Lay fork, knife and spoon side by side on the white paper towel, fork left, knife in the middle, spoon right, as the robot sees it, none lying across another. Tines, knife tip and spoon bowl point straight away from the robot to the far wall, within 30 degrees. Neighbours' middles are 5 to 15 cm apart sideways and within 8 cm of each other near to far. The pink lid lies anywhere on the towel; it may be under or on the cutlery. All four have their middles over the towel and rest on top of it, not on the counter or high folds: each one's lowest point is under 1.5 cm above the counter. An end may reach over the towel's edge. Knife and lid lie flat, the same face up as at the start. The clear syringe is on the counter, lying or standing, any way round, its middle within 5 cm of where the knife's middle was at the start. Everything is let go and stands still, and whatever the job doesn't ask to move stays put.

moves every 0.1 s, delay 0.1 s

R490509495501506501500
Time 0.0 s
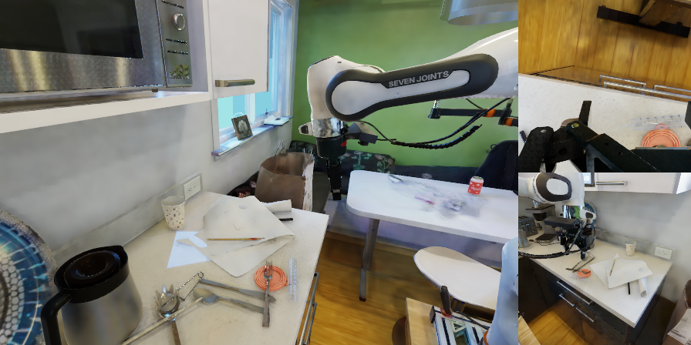C521 R555577415520598498479502402088e636505345

R480518490503512502500
R462534481505528504500
R448547474507540505500
R440556470508552506500
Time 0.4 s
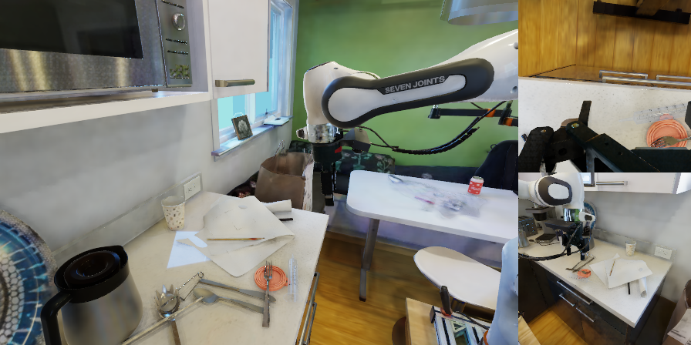C521 R549582413517598498464505407088e635505345

R437560469509559507500
R436560468508564508500
R437559468506566508500
R438557469504563508500
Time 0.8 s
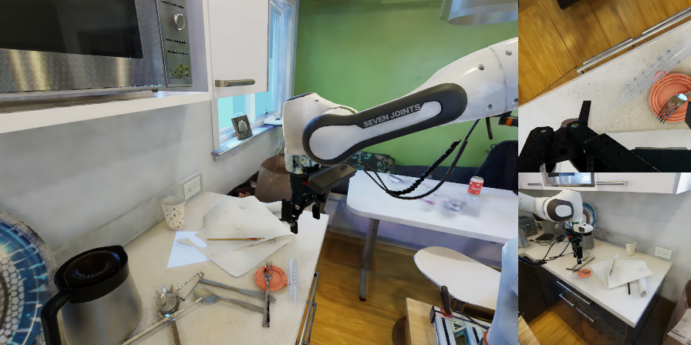C521 R530599403510600500419508442088e626506347

R439555470503559508500
R449546476501546506500
R459537480500534505500
R475521489500521503500
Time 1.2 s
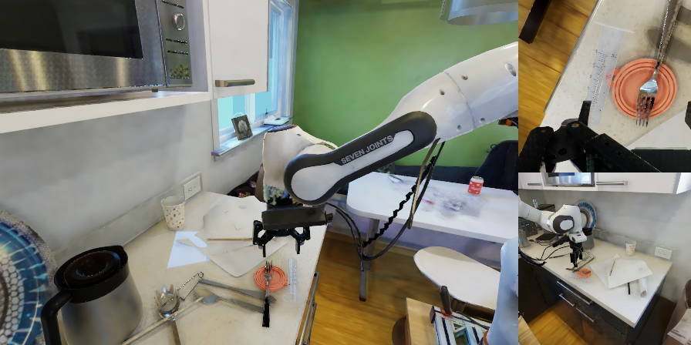C521 R512617394502600500400502496088e616508350

R485508495500512502500
R492499499499506502500
R494495500499504502500
R494495499499503501500
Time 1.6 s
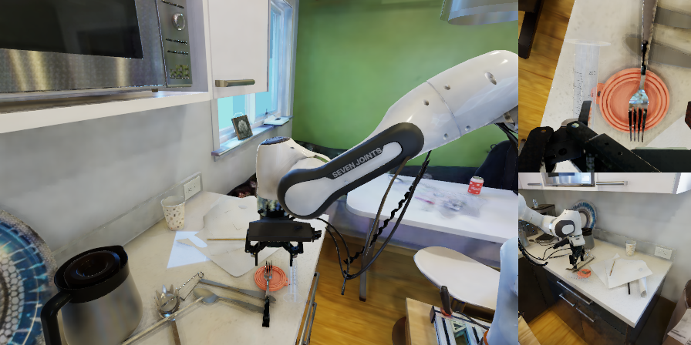C521 R510620393501600500400501504088e612509351

R495496500
R497497500
R498499499
hold
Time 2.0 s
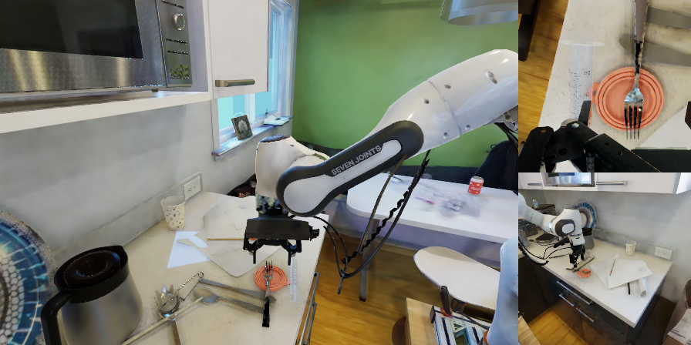C521 R509619393500600500400500506088e612509351

hold
hold
hold
hold
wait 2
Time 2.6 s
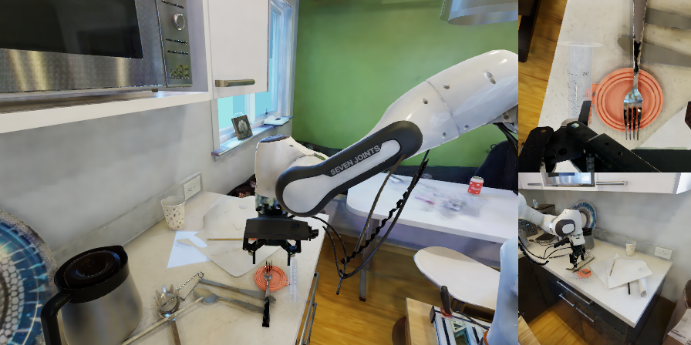C521 R509619393500600500400500506088e612509351

hold
hold
hold
hold
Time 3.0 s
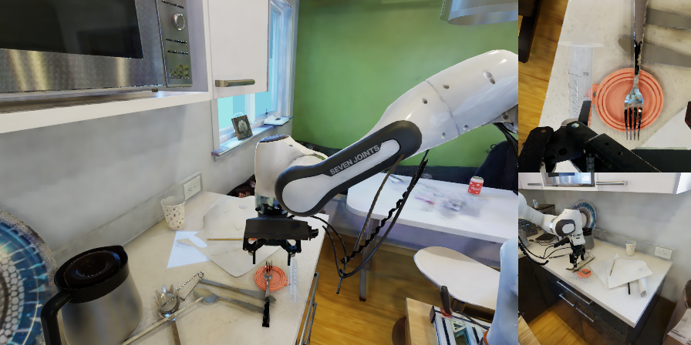C521 R509619393500600499400500506088e612509351

R498507491500500500461
R495514481500500500461
R492526474500501500460
R491535471501501501460
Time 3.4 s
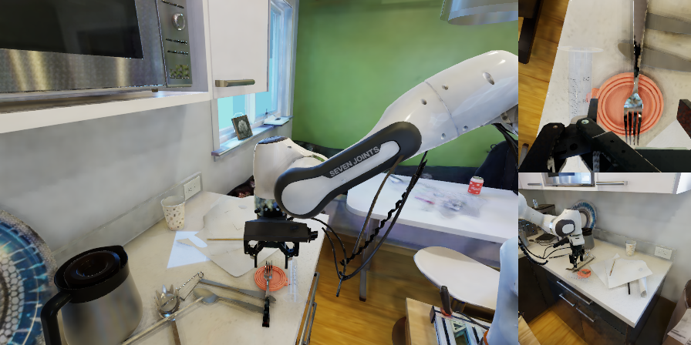C521 R508621389502600499400502506067e610509352

R493538478501501502462
R496536487501501502472
R499529496502501502481
R500522501502501502490
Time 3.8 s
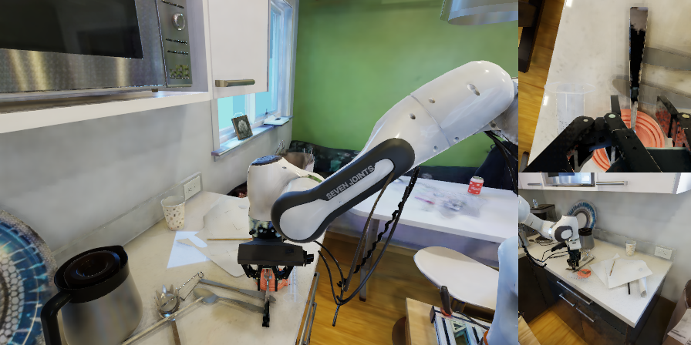C521 R506630383502600498400502507035e607511352

R500515502502500502500
R500511502502500502500
R501507502502499503500
R501505502502499503500
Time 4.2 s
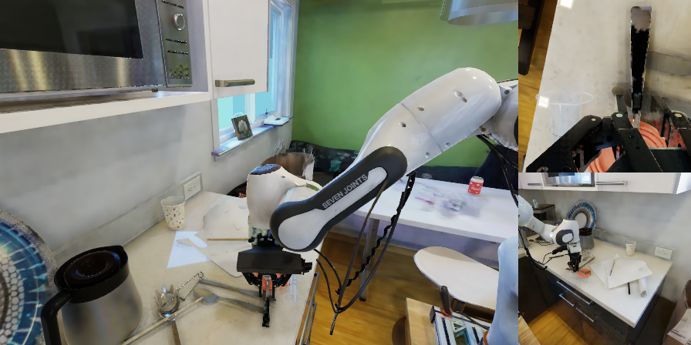C521 R506635383502600498400502508030e604512353

R501503502502499503500
R501503502502499502500
R501503502502499502470
R501503502502499502470
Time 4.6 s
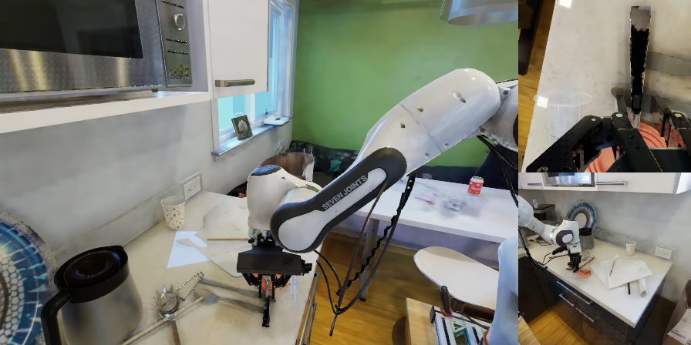C521 R506635383502600498400502508028e604512353

R502503502502499502472
R503501501502499501482
R505501501501500500490
R504501501501500500491
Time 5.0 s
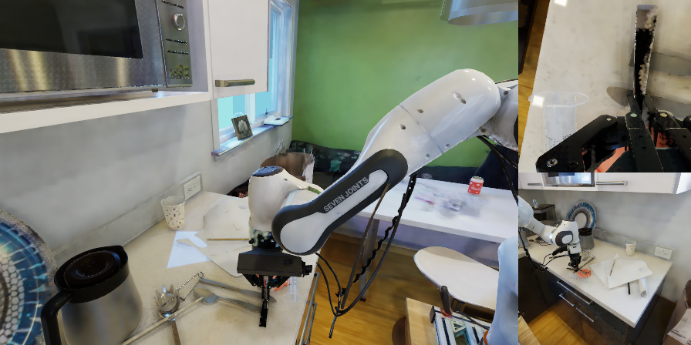C521 R505635383500600499400500508009e604511353

R504501500501500499491
R504501500
R503501500
R502501500
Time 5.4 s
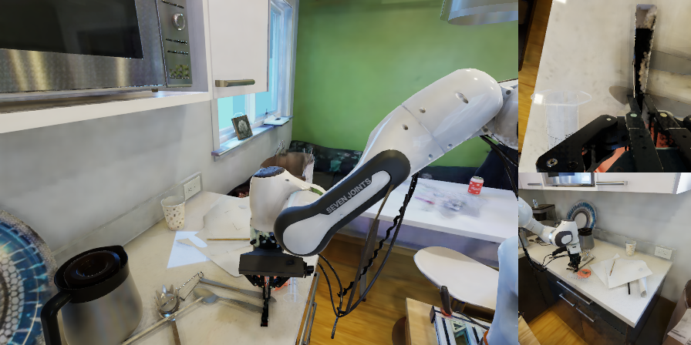C521 R506635384500600500400500507009e605511353

R502501500
hold
R501487500
R501472501
R487458515500487500491
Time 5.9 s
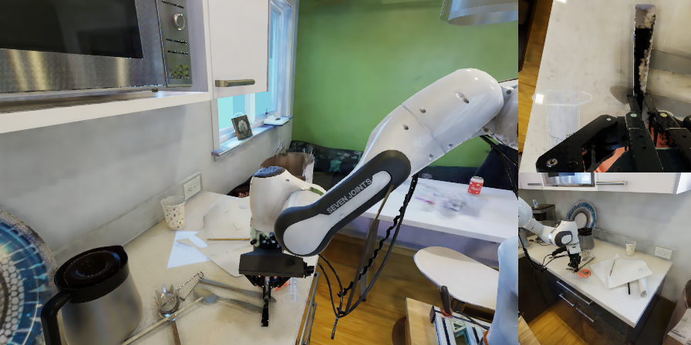C521 R506635384500600500400500507009e605511353

R472445530500474500491
R455450547499457501490
R445463559498446500490
R439482564498439499491
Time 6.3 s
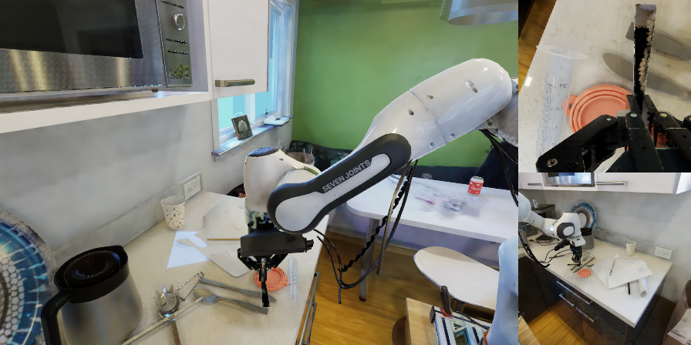C521 R500621392499600502403500475009e604512355

R434497566498435498491
R434509562498439498491
R435514558498444499491
R444519545497456499491
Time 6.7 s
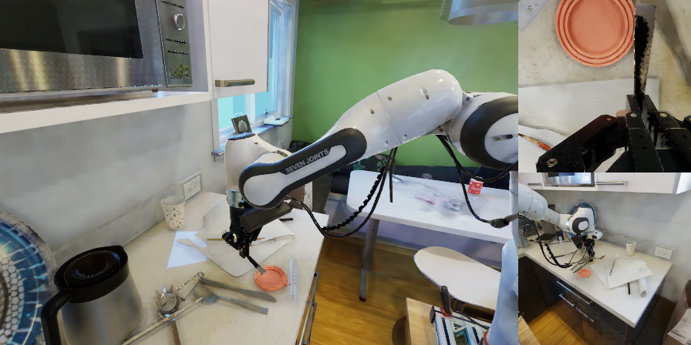C521 R488621408500600502429501430009e594519362

R453521535497466500491
R466521522497478500491
R475518514498487500491
R482513508498492500491
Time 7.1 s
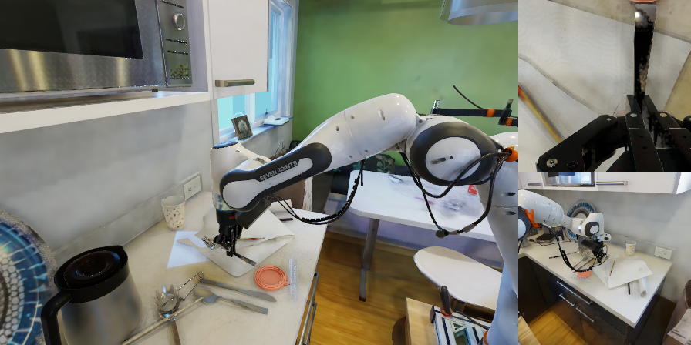C521 R478631418501600501454501411009e583529370

R485508505498495501491
R487504504498496502491
R488502504499496502491
R488499504499496502491
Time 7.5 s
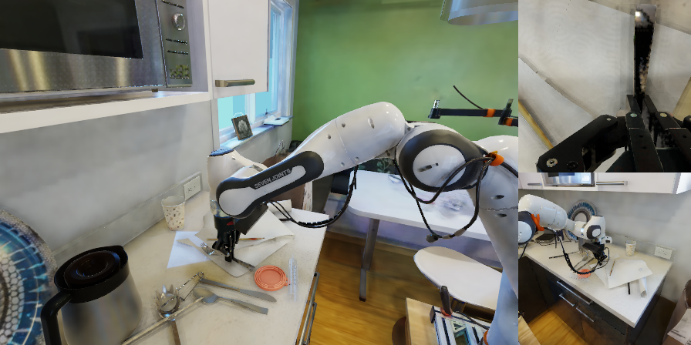C521 R477635418503600500456502410009e580532371

R488497504499497503491
R487497504499497503491
R487497504499497503491
R487497504499497503491
R487497504499497503491
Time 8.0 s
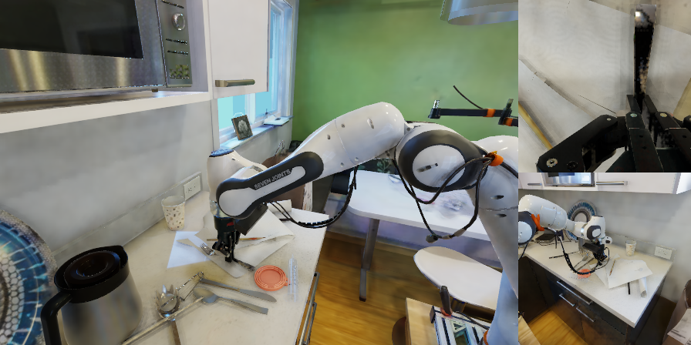C521 R477635418503600501456502410009e580532371

R489498504499497502491
R492498503
R495499502
R498499500
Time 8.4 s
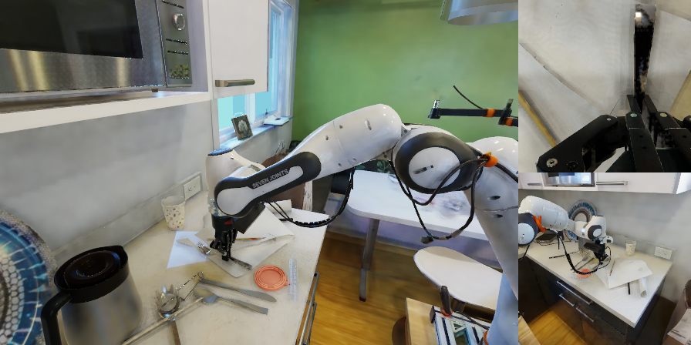C521 R474634419501600500459501409009e579533372

R500499498
R502499497
R503499497
R503499497
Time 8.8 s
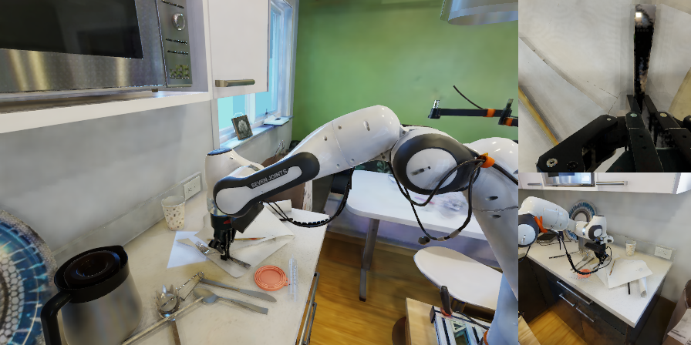C521 R473634419500600500459500409009e579534373

R503499498
R503499498
R502499498
R502499499
R501498499
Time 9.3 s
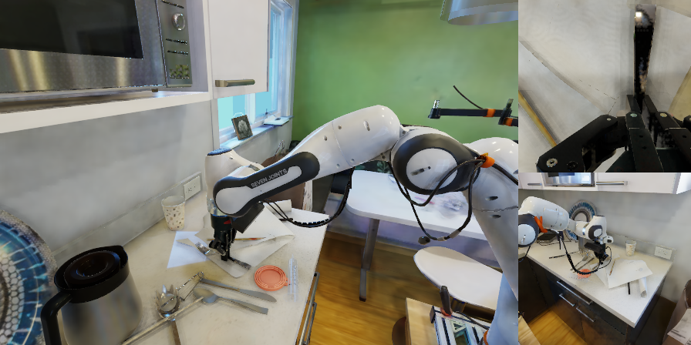C521 R474634419501600500459500409009e579534373

R501498499
R501498500
hold
hold
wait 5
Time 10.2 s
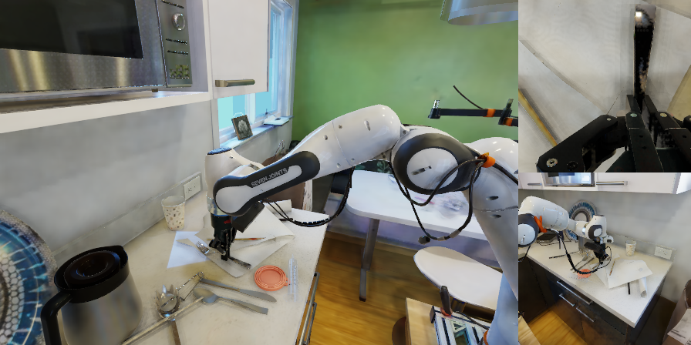C521 R474634419501600500459500409009e579534372

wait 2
R501501500500500500515
R501500500500500500515
R501499500500500500515
R501499500500500500508
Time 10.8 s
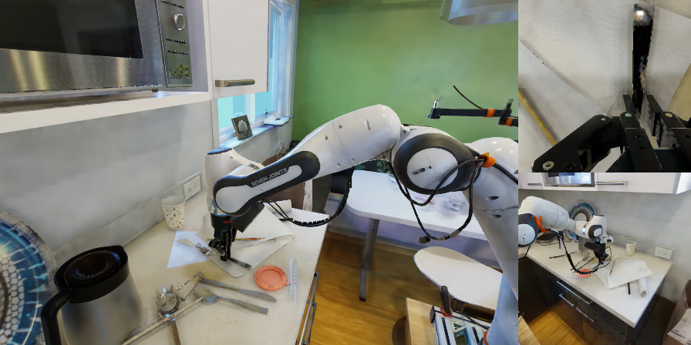C521 R474634419501600500459500409025e579534372

R501484497
R502470494
R504464470500497500500
R506463448500494500500
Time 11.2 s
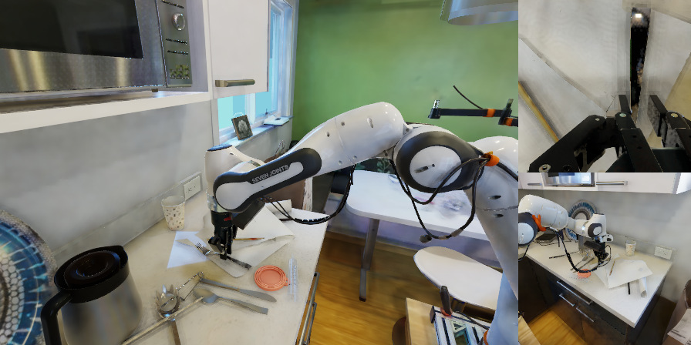C521 R474628418501600499459500409025e581531370

R509475426500491500505
R514487414500488500505
R517498414501489500500
R518505419501490501500
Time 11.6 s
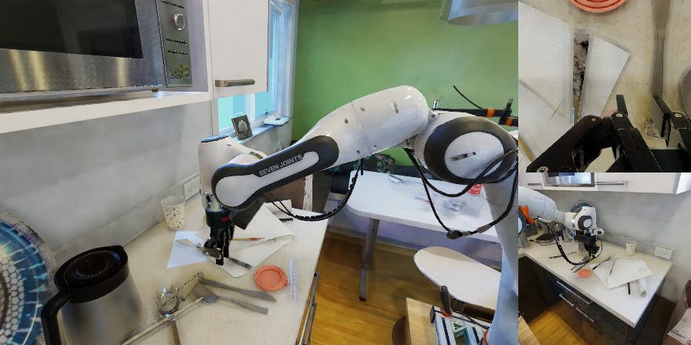C521 R475621398501600498468499405030e585525364

R514512440501494502500
R511516459501497502500
R507513480
R502509494502501502500
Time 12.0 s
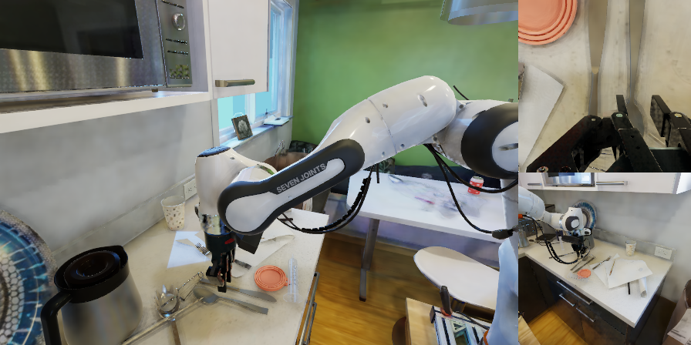C521 R479623379503600498477499403030e590520357

R499505500502502503500
R497502501502502503500
R496501501502502503500
R496500501502502503500
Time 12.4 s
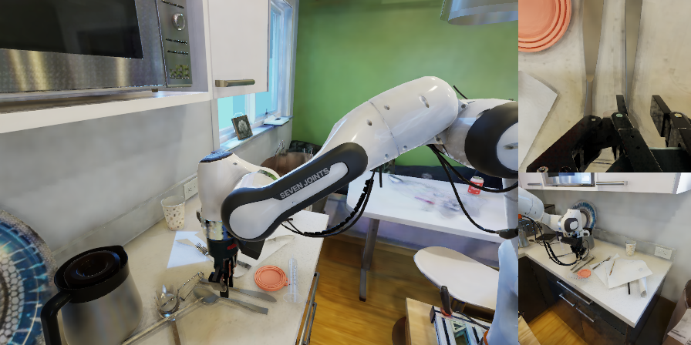C521 R480625377502600498478499403030e590519357

R497500501
hold
hold
hold
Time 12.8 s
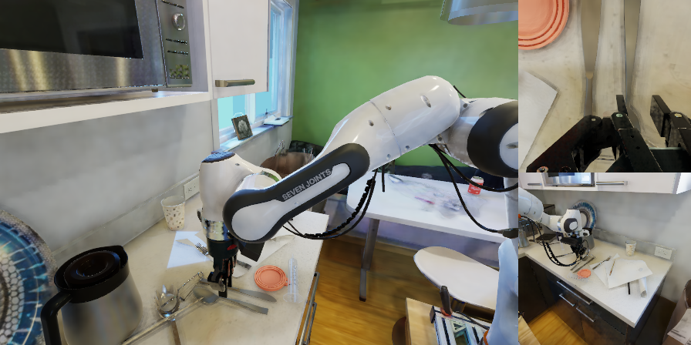C521 R479625378500600500476500403030e591519357

hold
hold
hold
hold
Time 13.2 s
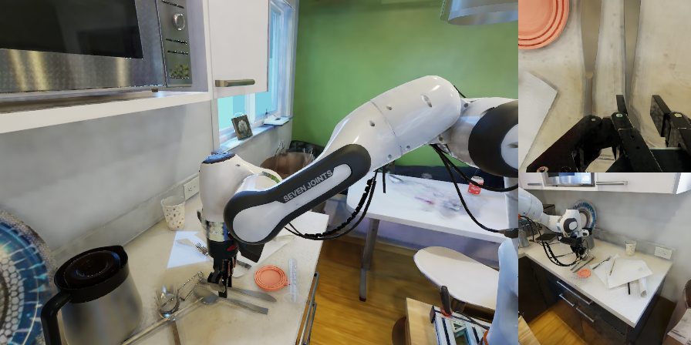C521 R480625378500600500476500403030e591519357

R503509502
R507518503
R506524502
R505527501
R502524501
R499520501
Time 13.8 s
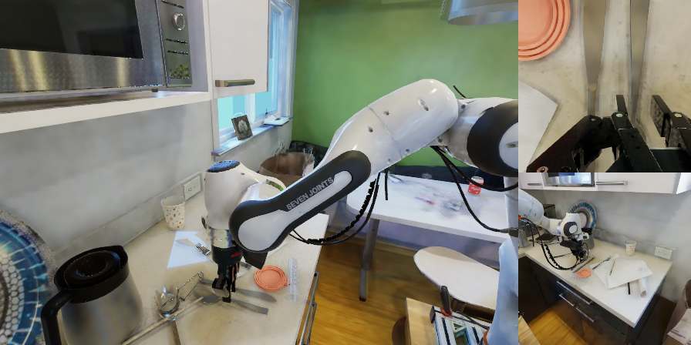C521 R482631378500600500476500403030e591519357

R497516501
R496513502
R496510502
R496508502
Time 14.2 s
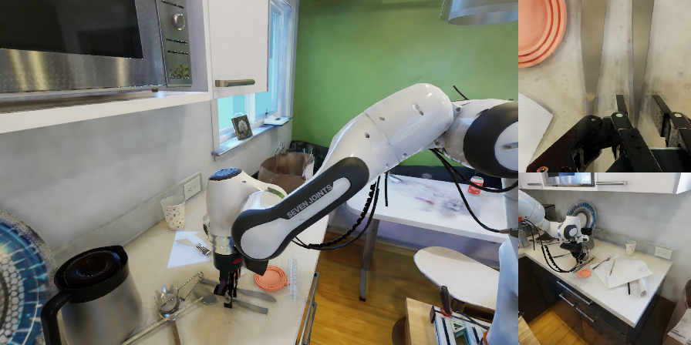C521 R482634378500600500476500403030e590520357

R496506502
R496505502
R496505502500501499470
R496505502500501499470
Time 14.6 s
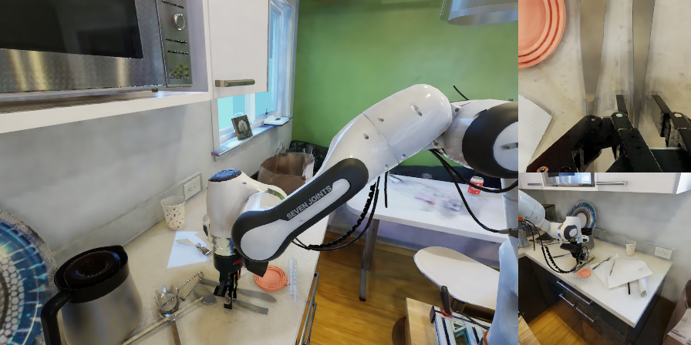C521 R482635378500600500476500403029e590520358

R496504502500501500473
R495502502500500500482
R496501502500500500491
R497501501500500500492
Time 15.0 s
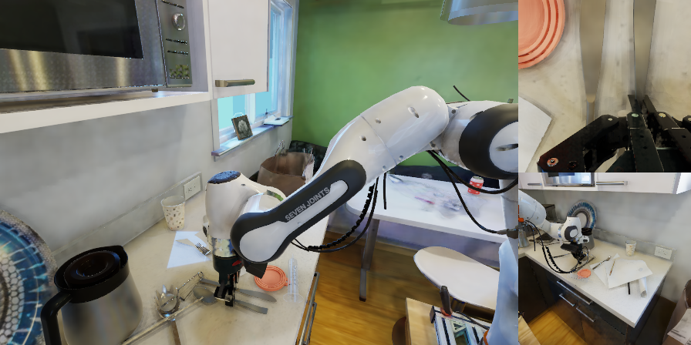C521 R482636378500600500476500403008e589520358

R498501500500500500492
R500501499500500499492
hold
R501501498
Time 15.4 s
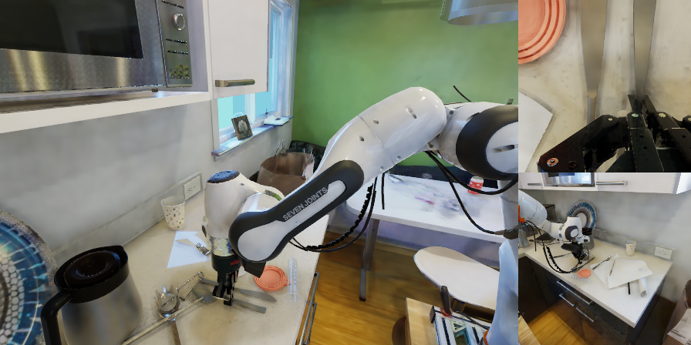C521 R481636379500600500475500403008e588521358

R502501498
R502501498
R502501498
R506499502
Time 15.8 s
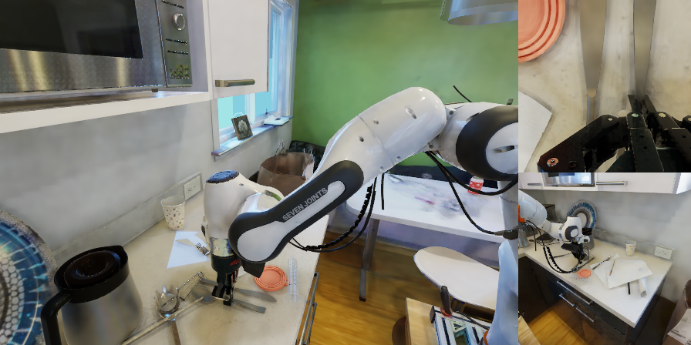C521 R481636379500600500475500403008e588521358

R510498505
R514486508
R518474511
R515456523499499500493
R511439533499497501493
R504443553499496503493
